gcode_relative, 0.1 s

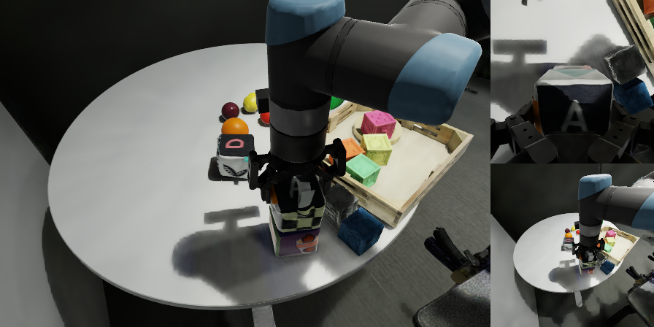R 405 370 140, 0 0 -100, -30 -95 1, 85. Camera 134 550 547, 66 -24 -72, -42 -91 -8

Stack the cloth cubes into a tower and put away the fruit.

G91 G1 X2.1 Y0.2 Z14.3 A0.0 B0.0 C0.0 S85.0
